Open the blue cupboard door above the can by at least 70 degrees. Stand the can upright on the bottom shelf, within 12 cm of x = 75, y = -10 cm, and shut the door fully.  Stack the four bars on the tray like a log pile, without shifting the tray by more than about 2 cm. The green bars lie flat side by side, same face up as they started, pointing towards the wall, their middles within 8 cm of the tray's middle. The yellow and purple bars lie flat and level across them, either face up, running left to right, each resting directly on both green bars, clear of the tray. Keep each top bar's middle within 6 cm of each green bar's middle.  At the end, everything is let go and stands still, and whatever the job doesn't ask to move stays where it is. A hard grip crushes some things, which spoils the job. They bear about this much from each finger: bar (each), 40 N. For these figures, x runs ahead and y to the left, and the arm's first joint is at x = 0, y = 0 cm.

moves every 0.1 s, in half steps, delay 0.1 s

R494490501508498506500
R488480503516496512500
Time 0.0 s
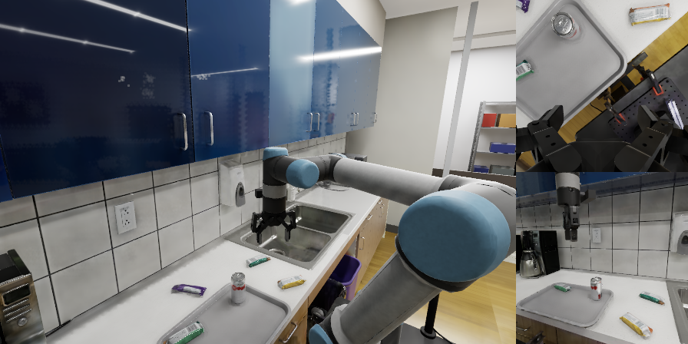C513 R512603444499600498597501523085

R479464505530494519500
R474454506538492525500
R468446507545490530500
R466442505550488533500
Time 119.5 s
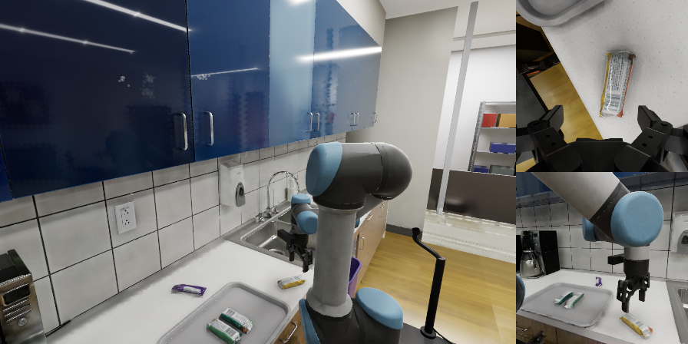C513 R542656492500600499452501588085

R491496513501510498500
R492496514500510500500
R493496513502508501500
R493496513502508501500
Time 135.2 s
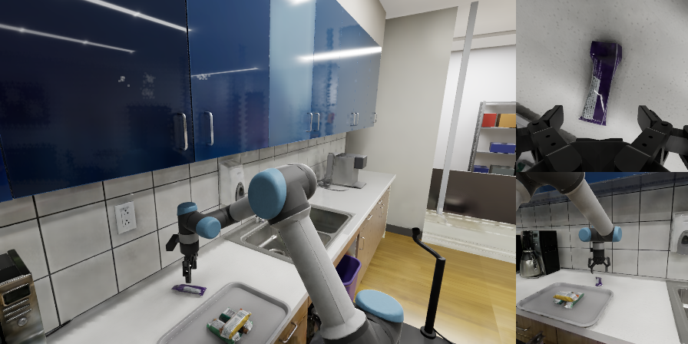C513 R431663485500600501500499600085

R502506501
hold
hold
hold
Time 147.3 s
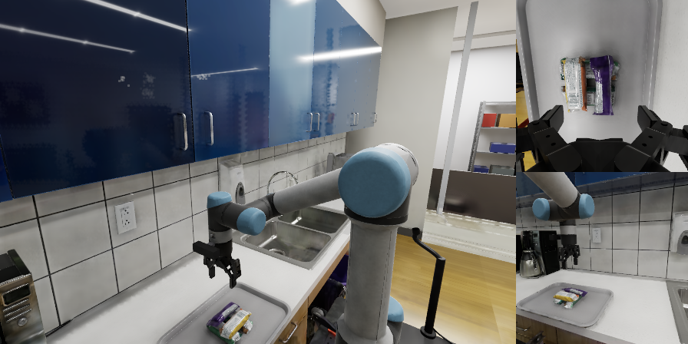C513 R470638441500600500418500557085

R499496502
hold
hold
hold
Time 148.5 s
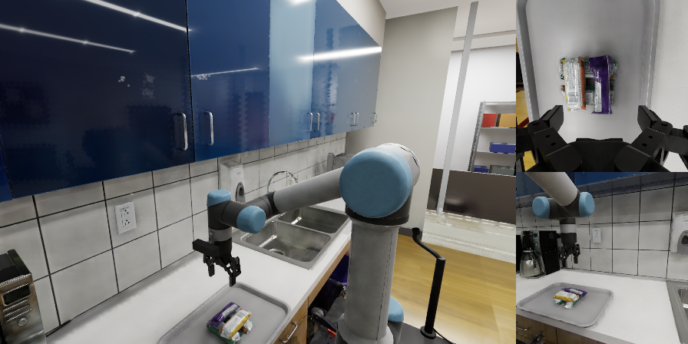C513 R469637441500600500418500557085

hold
hold
hold
hold
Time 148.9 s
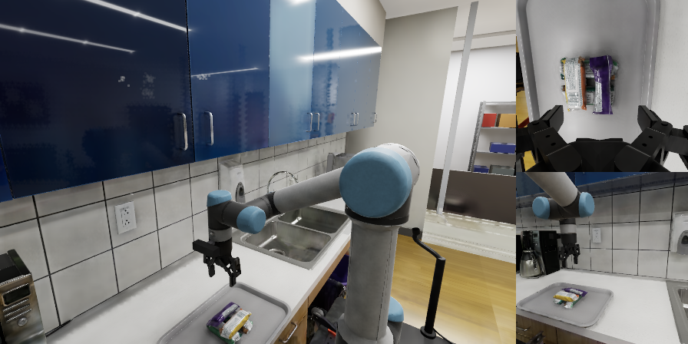C513 R469637441500600500418500557085

done
